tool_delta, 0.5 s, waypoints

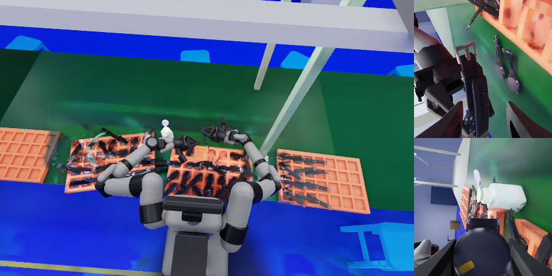R 10 1140 632, -91 22 35, 27 96 11, 43. L -39 1131 550, 88 43 21, -45 89 3, 37. Camera 1303, 2 89 46, 100 -2 0

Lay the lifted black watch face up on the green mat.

R547556519446498455489 L479538515444518530501
